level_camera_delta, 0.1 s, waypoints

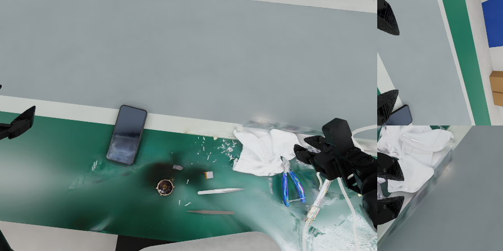R 316 966 137, -26 87 42, 85 1 52, 27. L -394 793 229, 39 60 70, 86 3 -51, 92. Camera 1003, 0 98 19, 100 0 0

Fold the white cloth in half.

R502503500500500500498
